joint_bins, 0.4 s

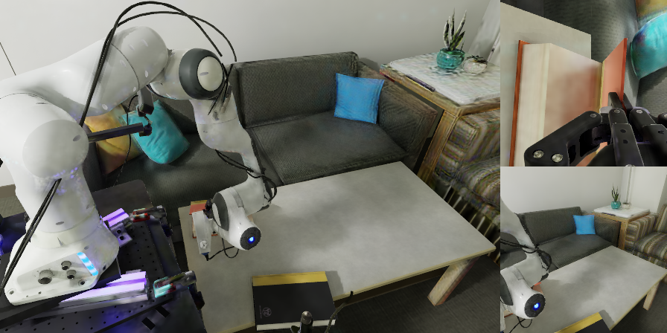R joints 26 77 -16 -109 107 101 -85, 352 237 107, -10 88 -47, 9 48 87, 4. Camera 124 -558 971, 36 69 -62, 89 -46 0

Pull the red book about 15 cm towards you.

115 140 134 128 147 135 120 117
